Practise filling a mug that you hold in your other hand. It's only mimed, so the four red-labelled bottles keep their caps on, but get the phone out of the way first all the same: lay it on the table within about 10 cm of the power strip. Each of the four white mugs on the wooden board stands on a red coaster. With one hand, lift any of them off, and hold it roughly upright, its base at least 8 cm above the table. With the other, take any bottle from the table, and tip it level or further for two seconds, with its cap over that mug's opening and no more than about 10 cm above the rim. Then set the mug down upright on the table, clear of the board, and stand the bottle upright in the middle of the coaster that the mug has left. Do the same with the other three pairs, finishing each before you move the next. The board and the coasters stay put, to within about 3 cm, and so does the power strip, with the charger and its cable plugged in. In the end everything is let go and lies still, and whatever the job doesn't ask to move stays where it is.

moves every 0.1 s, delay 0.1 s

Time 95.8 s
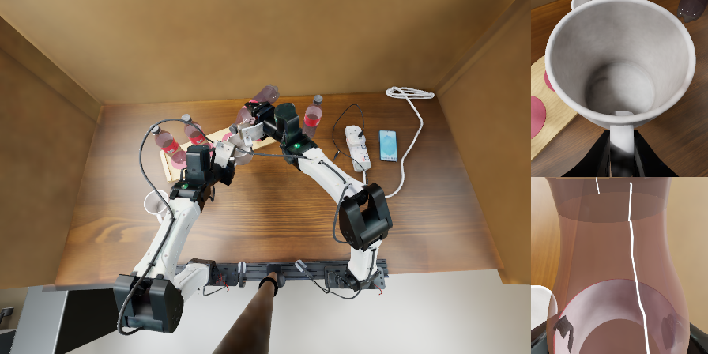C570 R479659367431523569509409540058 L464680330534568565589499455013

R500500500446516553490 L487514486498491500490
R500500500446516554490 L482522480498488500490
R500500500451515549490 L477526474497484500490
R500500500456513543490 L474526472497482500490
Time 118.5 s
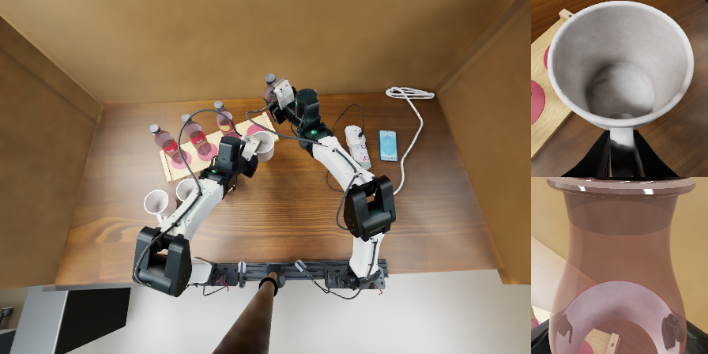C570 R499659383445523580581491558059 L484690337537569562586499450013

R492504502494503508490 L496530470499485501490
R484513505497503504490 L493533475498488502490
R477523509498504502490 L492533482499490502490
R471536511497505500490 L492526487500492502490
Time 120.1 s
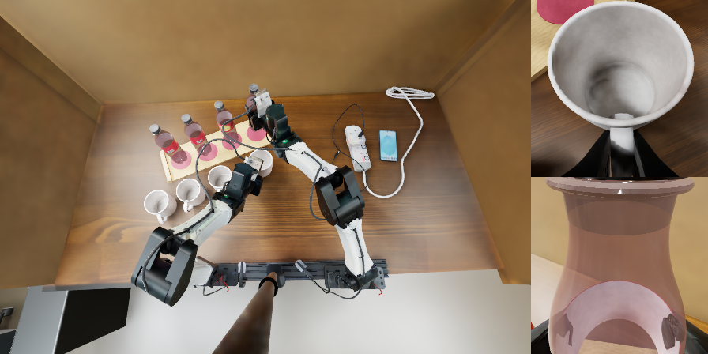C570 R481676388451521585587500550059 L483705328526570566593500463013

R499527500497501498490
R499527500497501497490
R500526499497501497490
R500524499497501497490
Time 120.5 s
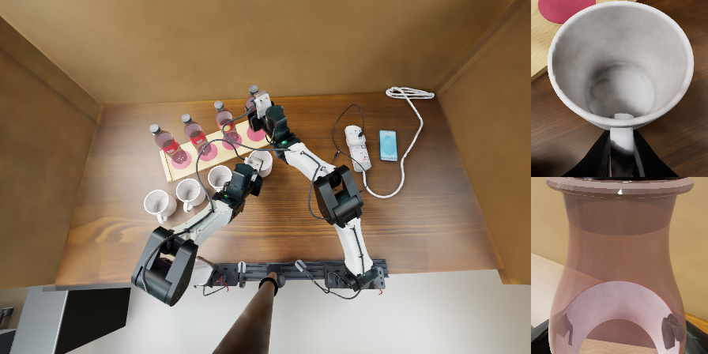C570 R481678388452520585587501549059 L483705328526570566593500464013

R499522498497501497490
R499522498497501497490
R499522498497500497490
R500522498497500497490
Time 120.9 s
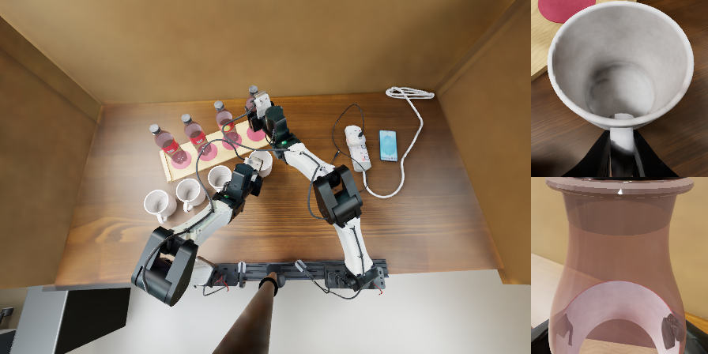C570 R481678388452521585587500549059 L483705328526570566593500464013

R500521499497500497490
R501516499
R501510499
R500504499
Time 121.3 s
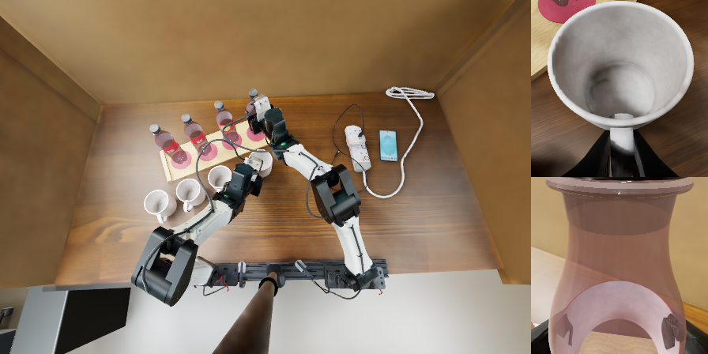C570 R481683388452524585587500549059 L483705328526570566593500464013

hold
hold
hold
hold
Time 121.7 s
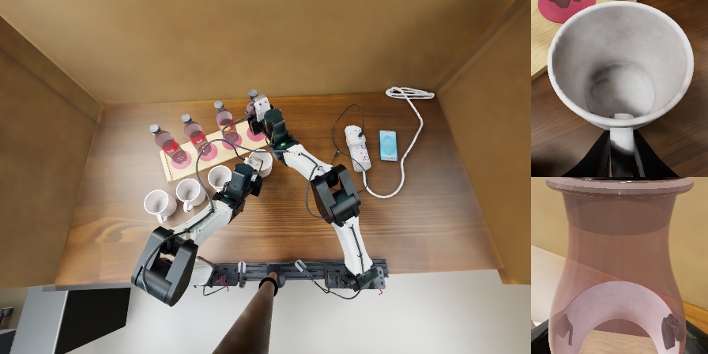C570 R481683388452524585587500549059 L483705328526570566593500464013

hold
L499506498498501500490
L498513496497501501490
R501503500 L498513496497500501532
R501504500 L498510497498500501532
R501504500500500500537 L498510496497500501520
R501504500500500500536 L497512494495500502500
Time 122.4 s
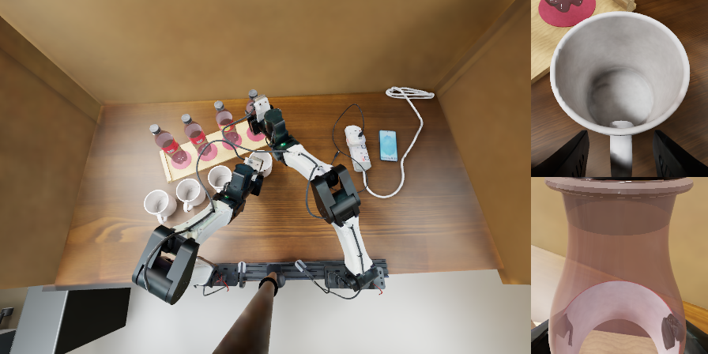C570 R481683388452524585587500549066 L483705329527569568593500464044

R501503500500500500527 L497513493495501502500
L497513493495501502500
R500497501 L497512494496500502500
R500497501 L497510495496500502500
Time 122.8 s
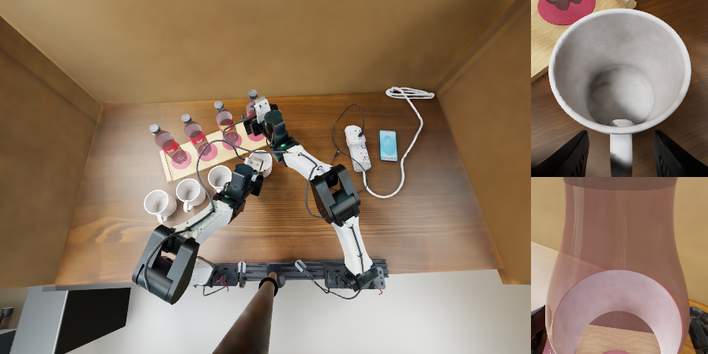C570 R481685387452524585587499549093 L483706328526570566593500464044

R502496497 L496502493
R505495492 L496494492
R511488481 L495478488
R516472473 L494462485503500498500
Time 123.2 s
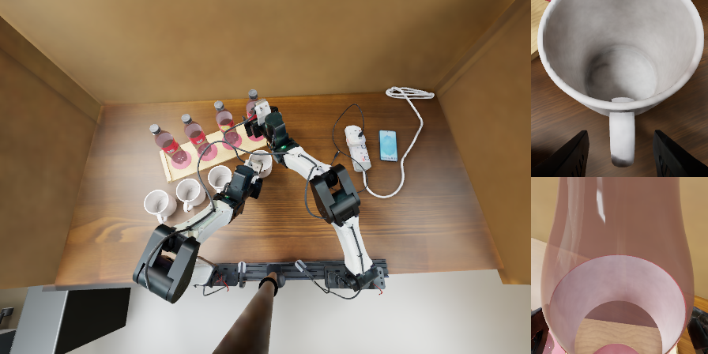C570 R483693383453530583587499549093 L481707323524575561593500463044

R520443465504501503500 L494446483505501498500
R514432477507501504500 L497458490505501498500
R515426474507501505500 L499451492506501497500
R518437469505501503500 L499445492505501497500
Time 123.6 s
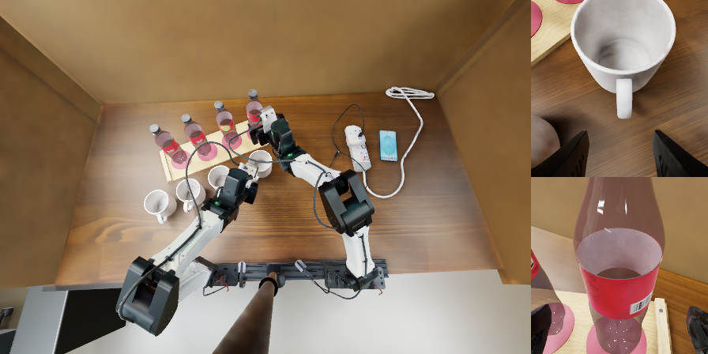C570 R488682375453528584587499549093 L478699316523577560593501463044

R521445463503501502500 L500432493507500496500
R517449471505500503500 L504436501510500495500
R512455478505499504500 L504451503508500496500
R507468487504499503500 L502470503506499497500
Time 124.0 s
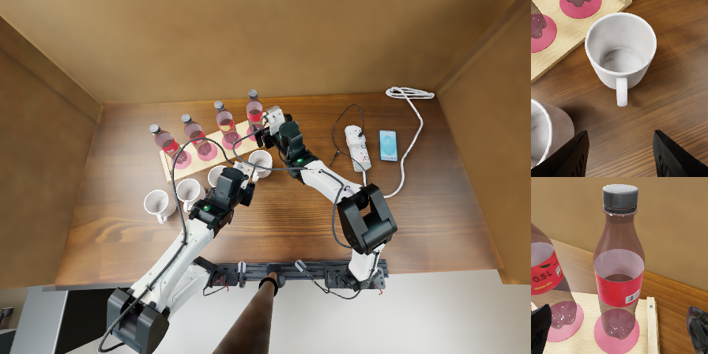C570 R493671366454527584587499548093 L477685313524575561593500463044

R504477492503499502500 L502478504505499497500
R503480495503500502500 L503480504505499497500
R502478496503500502500 L503480505505500498500
R502478496503500503500 L503480505505500498500
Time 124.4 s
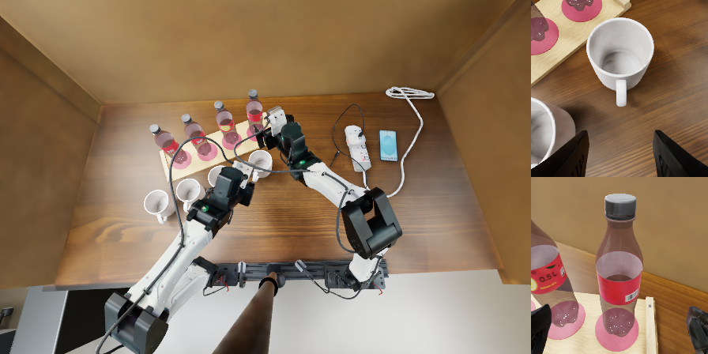C570 R494671365454527584587499548093 L477684313524575561593500463044

R502477496503499503500 L503480505505500498500
R501479496503499502500 L502484504505500498500
R501486497 L500491502503499499500
R501495499 L500496501
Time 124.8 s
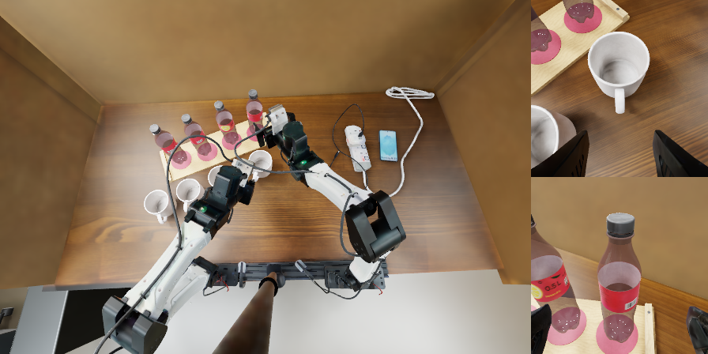C570 R494665364453523585587499548093 L477680314526572564593500463044

L500498502
R500502500 L499498502
hold
hold
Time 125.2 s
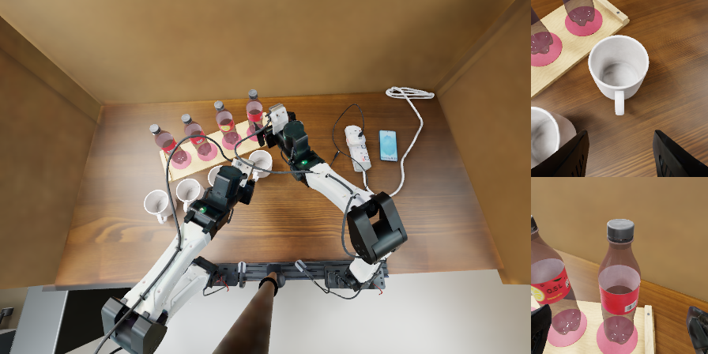C570 R494665364453523585587499548093 L478679314526572565593500463044

hold
hold
hold
hold
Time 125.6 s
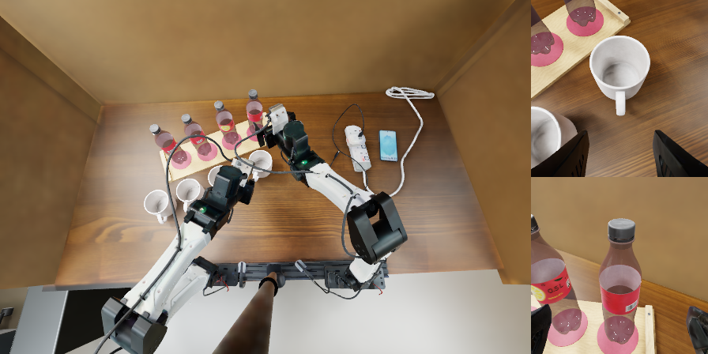C570 R494665364453523585587499549093 L477679314526572565593500463044

hold
hold
hold
hold
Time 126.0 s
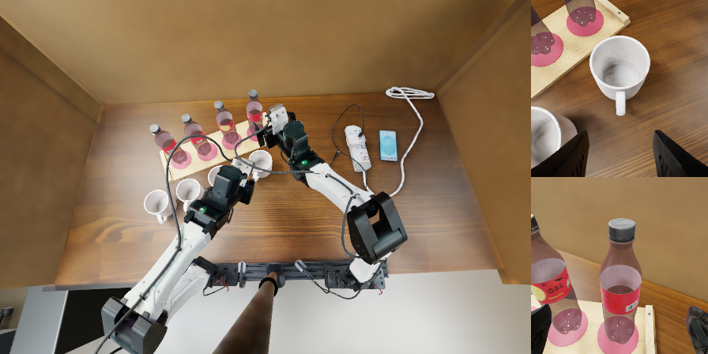C570 R494665364453523585587499549093 L477679314526572565593500463044

hold
hold
hold
hold
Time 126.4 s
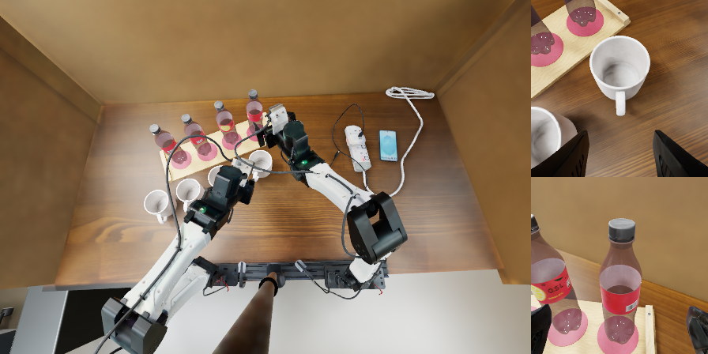C570 R494665364453523585587499549093 L477679314526572565593500463044

done
